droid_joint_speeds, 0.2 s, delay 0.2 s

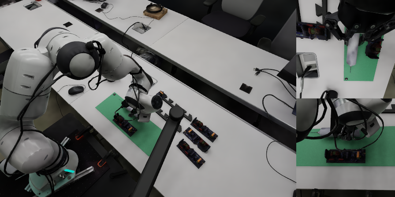R joints 7 41 -16 -124 68 133 21, 479 14 43, -2 55 -83, -100 -4 -1, 42. Camera 145 -435 977, 41 39 -82, 69 -73 0

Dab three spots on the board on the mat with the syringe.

[0.65, -0.48, -0.36, -0.49, -0.71, 0.62, 0.84, 0.98]
